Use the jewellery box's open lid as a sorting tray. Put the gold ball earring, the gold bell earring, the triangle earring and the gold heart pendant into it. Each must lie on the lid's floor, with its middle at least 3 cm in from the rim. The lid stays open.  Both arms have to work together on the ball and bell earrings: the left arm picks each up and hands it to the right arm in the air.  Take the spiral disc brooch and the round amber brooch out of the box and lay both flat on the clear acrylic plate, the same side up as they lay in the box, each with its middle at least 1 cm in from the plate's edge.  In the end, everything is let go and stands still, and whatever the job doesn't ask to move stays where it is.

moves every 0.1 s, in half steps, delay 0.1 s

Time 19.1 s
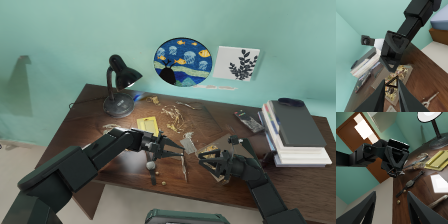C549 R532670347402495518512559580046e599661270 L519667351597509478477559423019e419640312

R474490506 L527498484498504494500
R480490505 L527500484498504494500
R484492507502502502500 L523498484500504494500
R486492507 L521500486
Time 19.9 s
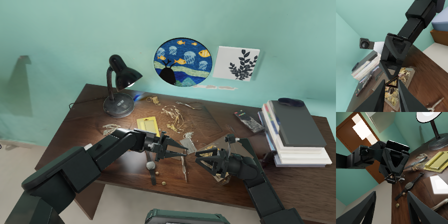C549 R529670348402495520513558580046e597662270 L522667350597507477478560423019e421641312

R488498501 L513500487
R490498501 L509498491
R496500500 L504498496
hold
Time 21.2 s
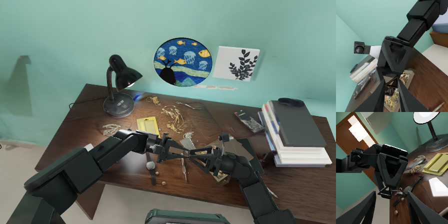C549 R523669350403496524517559579046e593664270 L523667349597506476478560423019e422641312

R492496503
R496498504
R496498502
hold
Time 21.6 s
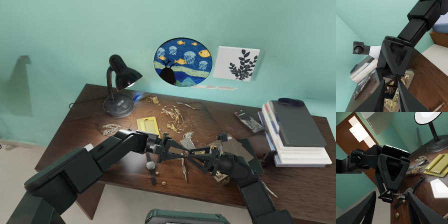C549 R522669350403495524516559579046e592665270 L523667349597506476478560423019e422641312

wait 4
R500498502
hold
hold
R500498502500502500495
R500498502500502500495
R500498500500500502492
R500498498500500502492
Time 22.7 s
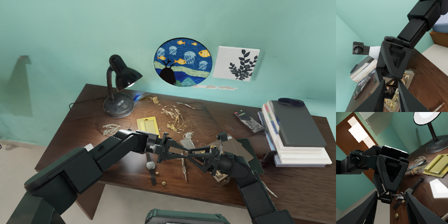C549 R523669351403495524517559579040e592665270 L523667349597506476478560423019e422641312

R500500500498500500492
R500500500498500500493
R500500500500500500495
R500500500500500500495
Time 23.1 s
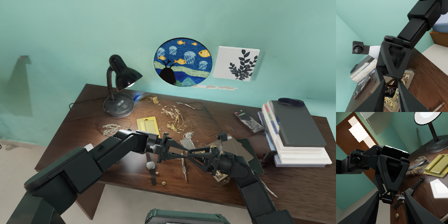C549 R522669350403496524517559579036e592665270 L523667349597506476478560423019e422641312

R500500500500500500506
hold
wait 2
L500500500500500500514
L500500500500500500507
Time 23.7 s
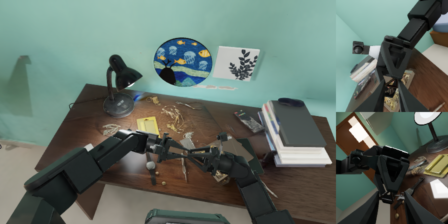C549 R522669351403495524517559579036e592665270 L523667349597506476478560423021e422641312

hold
hold
hold
hold
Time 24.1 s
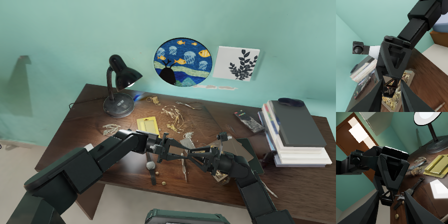C549 R522669351403495524517559579036e593665270 L523667349597506476478560423026e422641312

hold
R516500497 L486500503
R528502494 L472498508
R544512503497502488500 L462512507499496512500
R561524512492502474500 L456522505498492522500
R565520515492504467500 L452520505498488526500
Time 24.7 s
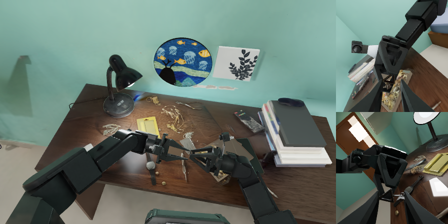C549 R528671351403502525521561577036e596663269 L521669348597511477475558422026e420641311

R557508518495502462500 L462516503496488528500
R545502513497498460500 L470510498496490528500
R545504515495500462500 L470506502498490528500
R549508515495500462500 L466506504498488528500
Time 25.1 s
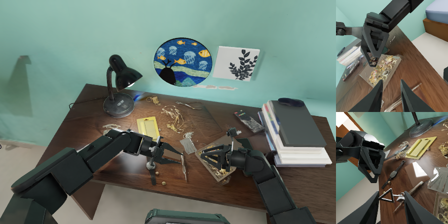C549 R538674354407527525537558572036e604658270 L516674347593531482468548418026e415639310

R549510515495500460500 L464508507498488528500
R549508515495500460500 L466508504498488528500
R549504515495500462500 L468510504498488528500
R551508514495500460500 L468510502498488528500
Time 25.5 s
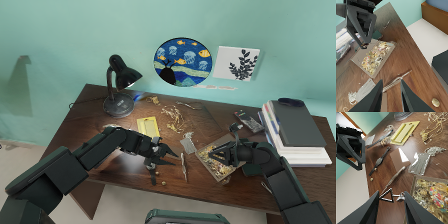C549 R545677356416549524550552569036e609653272 L512676347587548488466540415026e413639309

R551508516493500460500 L466512502496488528500
R551506516493500462500 L466514504496488528500
R551506516495500462500 L464516507496486530500
R553508516493502460500 L466516504496488530500
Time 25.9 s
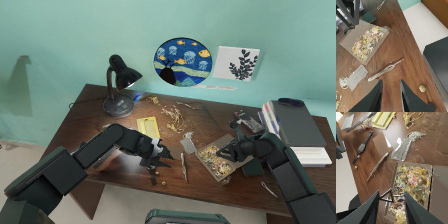C549 R554680359432570520562542566036e613648276 L508679346575565492465529411026e413639308

R553508514493502460500 L470514502498488528500
R551508516493500462500e526448530 L470514504498488530500
R553510516493500462500e526444534 L470516502496490530500
R561514516493502458500 L468518506498490532500
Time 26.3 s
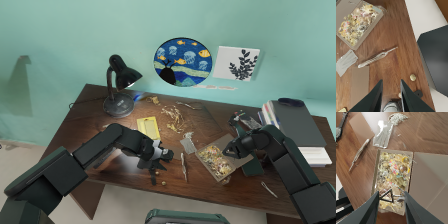C549 R562682362452586516571528564036e615642281 L504683344561579494468518407026e413639308

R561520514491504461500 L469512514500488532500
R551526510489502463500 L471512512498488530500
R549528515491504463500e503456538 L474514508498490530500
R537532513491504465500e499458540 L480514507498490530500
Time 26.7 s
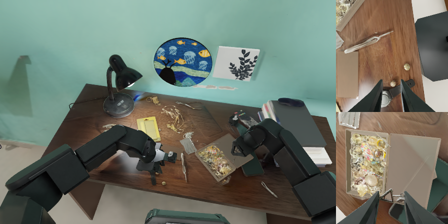C549 R572686364476596512578512562036e616635287 L500688344542591495472508404026e414637311

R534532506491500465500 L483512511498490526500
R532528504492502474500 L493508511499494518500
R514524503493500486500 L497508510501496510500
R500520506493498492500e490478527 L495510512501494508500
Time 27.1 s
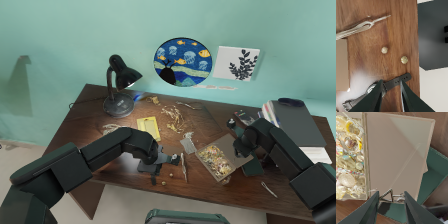C549 R578692365496600506580500560036e615630293 L498691343528596495475502403026e416635313

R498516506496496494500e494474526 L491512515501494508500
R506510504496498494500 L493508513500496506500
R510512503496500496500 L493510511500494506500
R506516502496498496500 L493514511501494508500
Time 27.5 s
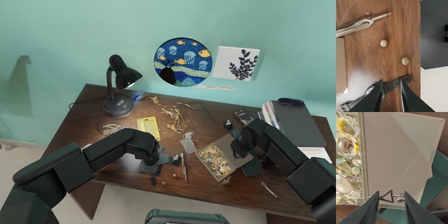C549 R578695365498600503578500562036e614628296 L498692344525597496478501403026e418636314

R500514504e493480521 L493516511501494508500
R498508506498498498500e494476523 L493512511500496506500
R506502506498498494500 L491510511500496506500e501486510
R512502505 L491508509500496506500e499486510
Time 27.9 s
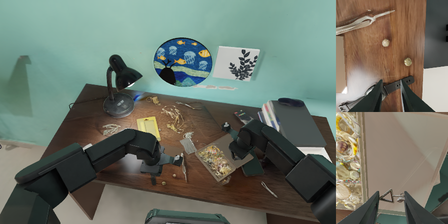C549 R577697365499600501577500563036e613626298 L498694344523597496479501402026e419636314

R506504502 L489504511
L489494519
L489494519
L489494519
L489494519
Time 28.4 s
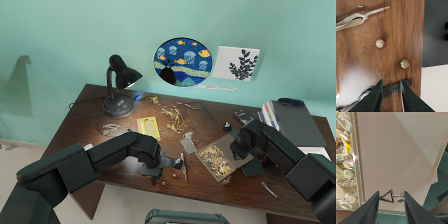C549 R578697365500600501578500563036e613626298 L498696343521598495479500402026e419635315

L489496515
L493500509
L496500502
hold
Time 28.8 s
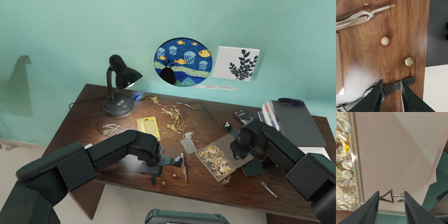C549 R578697365500600501578500563036e613625299 L497695344520598496480500402026e419635315

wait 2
L516480499500490498500
L530460496498482498500
L551462488498482494500
L561478486497484492500e523502510
L565492479497488492500e529500514
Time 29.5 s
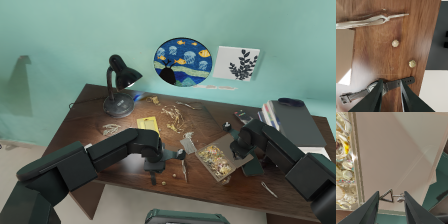C549 R578697365500600501578500563036e613625299 L502690346522598498499498400026e420635315

L547496479498494496500
L531502486500496498500
L523510486500496500500
L519516485e515494509
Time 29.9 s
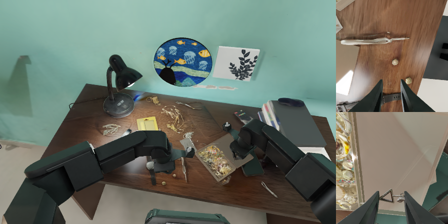C549 R578697365500600501578500563036e613625299 L507690346523597499505498400026e424635317

L517516483498500500500e511488513
L509516487
L512506497500498502500
L514508495
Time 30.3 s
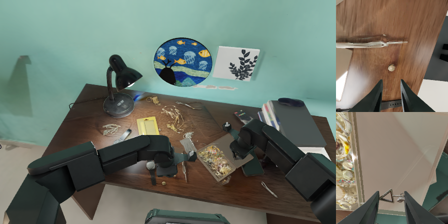C549 R578697365500600501578500563036e613625299 L509694344521598499506498400026e425634318

L516508493500500500500
L512512493e509492509
L507510491e507490508
L502504494
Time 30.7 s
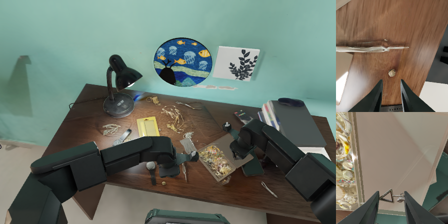C549 R578697365500600501578500563036e613625299 L511695343521598500507498400026e427634319

hold
hold
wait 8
R500500500500500500514 L502508500500498502500
R500500500500500500510 L502514500
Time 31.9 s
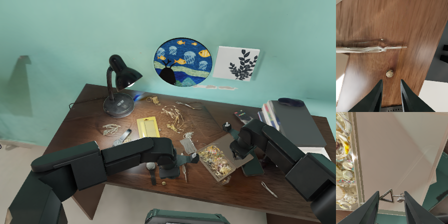C549 R578697365500600501578500563038e613625299 L511695343520598500507498400026e427634319

R500500500500500500506 L500520500502496504500
L496518500
Re501480510 L496520496e506496506
Re503476512 L496526494498498504500e508496505
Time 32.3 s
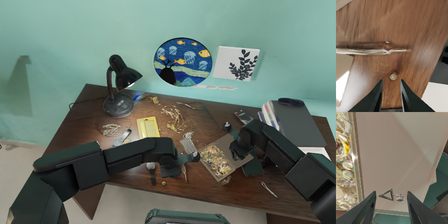C549 R577697366499600501578500563046e612625299 L512697344520598502510500400026e428634320

R506498498 L494520496498500506500
R506502496 L498508504
R506502496 L498508504500498504500
R506502496 L496508502
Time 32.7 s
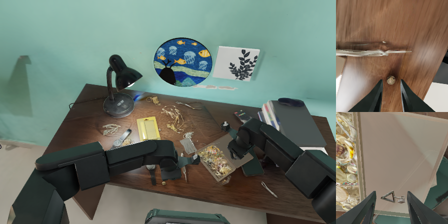C549 R576697366500600501577499564046e612623301 L512699344518598502510500401026e429633320

R506500498e504486504 L496508500
R504502496e502488504 L496506498
R504498498 L494506500
L496506498
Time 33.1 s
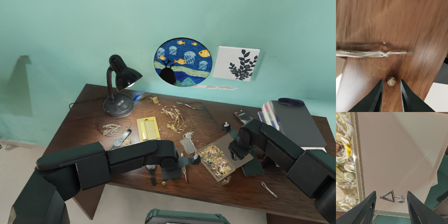C549 R577698365500600501578500563046e613622301 L512699344518598502511500401026e430634320

L496506498
L496506498
L496504500
L498504498
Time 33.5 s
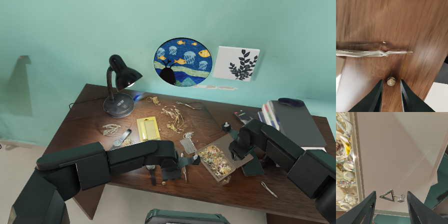C549 R577698365500600501578499563046e613622301 L511700344517598501511500401026e430634320

hold
hold
L500500500500500500495
L500500500500500500495
L500500500500500500492
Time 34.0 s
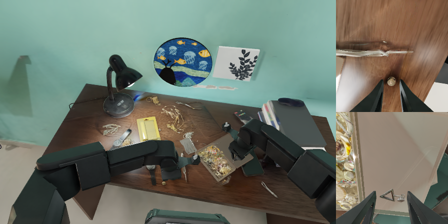C549 R577697365500600501578500563046e613621301 L511700344517599501511500401021e430634320

L500500500500500500492
L500500500500500500492
L500500500500500500494
L500500500500500500495
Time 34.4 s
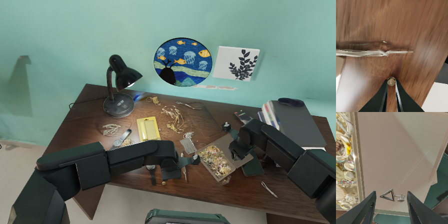C549 R577697365500600501578500563046e613621301 L511700344517599501511500401010e430634320

hold
hold
hold
R500478502 L498488500500500500506
R500454502 L496478502
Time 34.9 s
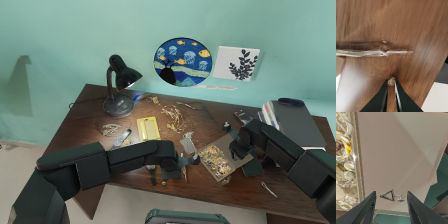C549 R577697365500600500578500563046e613621301 L511700344517599501511500401010e429633320

R490442501501498512495 L498468502507508489500
R480444497502496524495 L504456504517516481500
R469458490502498530492e523480486 L494456506523518478500
R461468487502498534492e519484487 L492460507522518476500
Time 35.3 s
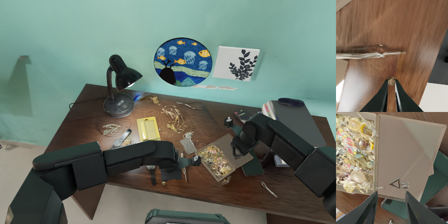C549 R574688364488599499576510564040e616618299 L512696343524597506504505400010e427632320

R461478481500494530492 L496462504520518477500
R454490477498494534492 L502464502520518477500
R452496475499496536495 L504464504522518476500
R456500471496498534500 L502468504520520477500
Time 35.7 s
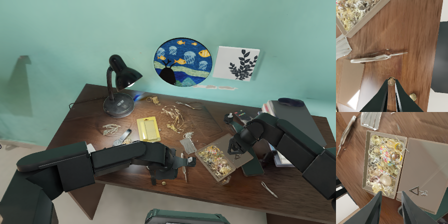C549 R563682360461592498568530567027e619617296 L514689345543588517491523403010e419630318

R458500471496498534500 L502470506520520477500
R454496475499498536500 L503472508521518479500
R452498475499498536500 L505472508519518479500
R454500473497496536500 L507474508519518479500
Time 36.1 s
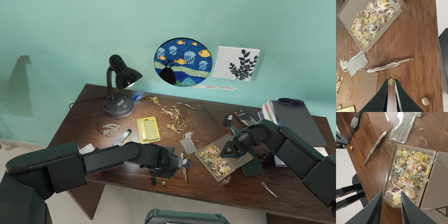C549 R555680356442581497558544568027e620621293 L516685346558579522483537409010e415629316

R452500475497496536500 L507478510521516479500
R451502481496500534500 L507478510520518477500
R445504484497498536500 L509482507518518477500
R435502485497496538500 L507490512517516479500
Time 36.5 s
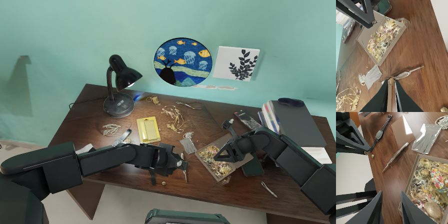C549 R546677351422562493541559570027e619626291 L520679348576561523478557421010e413628315

R437506492494498534500 L505496512515514481500
R448506496496498530500 L499502516513510485500
R458508501496500524500 L499504510509508489500
R464508505495500514500 L498508506506504496500
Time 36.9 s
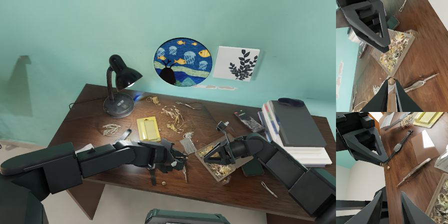C549 R537676350412546491527566570027e615631292 L522676351585549521479567429010e412629315

R470510504497498508500 L500506504
R472506504499496508500 L500504502500502498500
R476506506498498506500 L500502502
R476504506498500506500 L502500506502502498500
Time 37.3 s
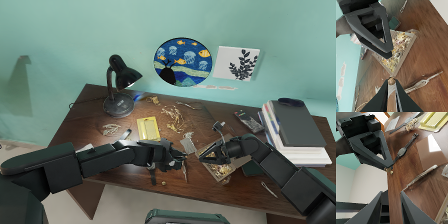C549 R534677350410541488522568570027e611634294 L522676352586547521479569431010e413629315

R476504504498498506500 L509496507504502496500
R474502504496498506500 L511496507
R474502506 L512496503502504498500
R478502504498498504500 L510494503
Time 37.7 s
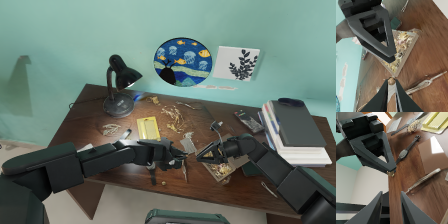C549 R531677351409539487520570569027e609635295 L523676353587545520479570432010e413629316

R484502503 L504498504
R486502505 L502496504
R486500505 L502494502
R486500505 L502494502
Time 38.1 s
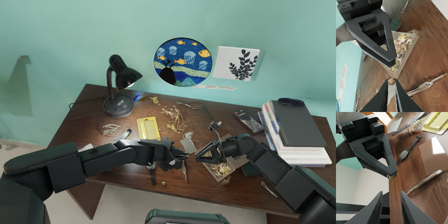C549 R530677351408538487519570569027e608635296 L523677353587545520479570432010e414629316

R488500501 L502494502
R496500500 L502494502
L502496500
hold
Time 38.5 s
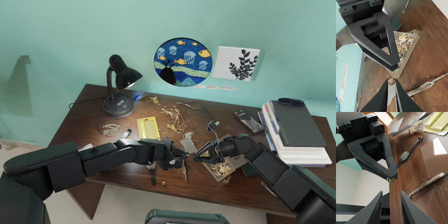C549 R529677351408537486518570569027e607636296 L523676353587545520479570432010e414629316

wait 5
R490500501500498500500
R484500503500496500500
R478496504500494502500
R484494505
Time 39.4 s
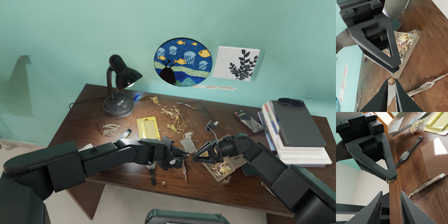C549 R528678351408537485517570569027e606636297 L523676353587545520479570432010e414629316

R486494507
R488498505500498500500
R486498503
R488496505500496502500
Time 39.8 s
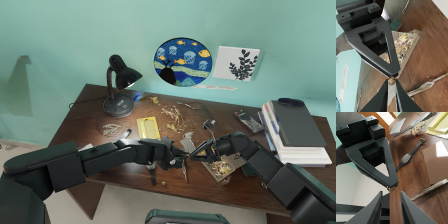C549 R525677352408536483515570569027e604637298 L523676353587545520479570432010e414629316

R490496503
R494498504
hold
hold
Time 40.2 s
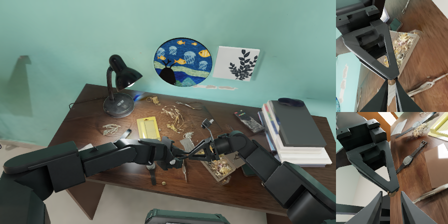C549 R524677352408535483514571569027e602637299 L523676353587545520479570432010e414629316

hold
hold
hold
hold
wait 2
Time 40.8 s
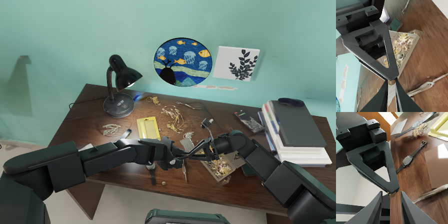C549 R524677352408536482514571570027e602636300 L523676353587545520479570432010e414629316

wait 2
R500500500500500500495
R500500500500500500495
R500500500500500500492
R500500500500500500492
R500500500500500500492
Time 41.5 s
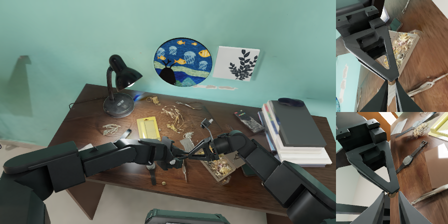C549 R524677352408536482514571569016e602636300 L523676353587545520479570432010e414629316

R500500500500500500494
R500500500500498500495
R500500500500498500495
R498498500500500500495
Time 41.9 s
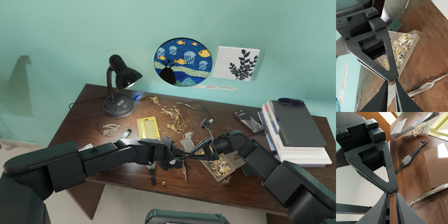C549 R524677352409536482514571569013e602636300 L524676353587545519479570432010e414629316

R498498500500500500506
hold
hold
hold
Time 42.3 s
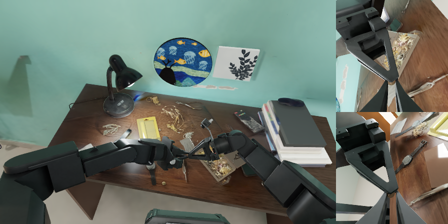C549 R524677352409536482514571569013e602636300 L524676353587545519479570432010e414629316

L500502502500500500514
L500500502500500500511
L500500500500500500507
hold
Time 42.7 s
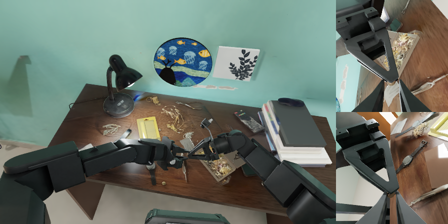C549 R524677352409536482514571569013e602636300 L524676353587545520479571432021e414629316

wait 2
R514502495 L486500503
R528502492 L472498506
R547508507503500490500 L466504528496490504500
R564518522505500480500 L459512551491480511500
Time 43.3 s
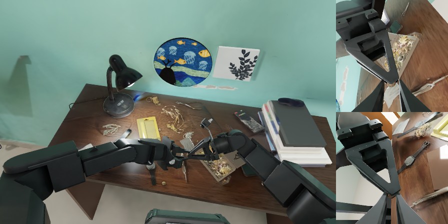C549 R524676352409536480512570570013e602636300 L523675353588544519479570432021e414628316

R573518535508500471500 L462510559485472513500
R571518539510502465500 L464508563485468515500
R569518535512500465500 L472502556485470513500
R568514531512500467500 L472506554485470513500
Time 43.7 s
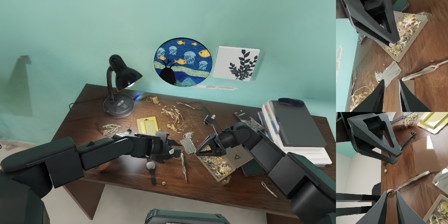C549 R534678357419556480523560577013e603630304 L515679363576558529486559420021e414627317

R569516533510500465500 L478504554485470513500
R568516531510500465500 L482504551485472511500
R569516533510500467500 L482502553485472511500
R566514529510500467500 L478506554483470513500
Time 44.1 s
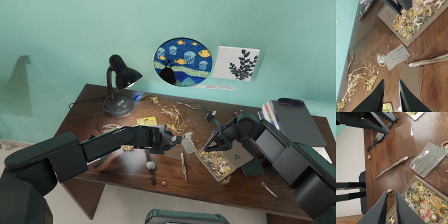C549 R542680362433572482531549582013e604624307 L512680371565567535496549413021e416626319

R566514531510500465500e505458516 L478504554485470513500e525506508
R562510530510498469500e503458518 L478504554485470513500e527506510
R570512531510498465500 L479508550483468509500
R566516529510500467500 L477512550483470511500
